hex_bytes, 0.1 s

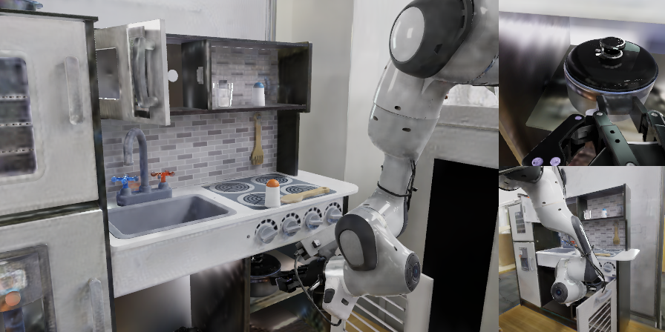R 74 475 902, -67 38 64, 69 0 73, 33. Camera 273, 0 21 98, 100 0 0

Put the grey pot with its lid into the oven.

7FD7FD811800800800FEB
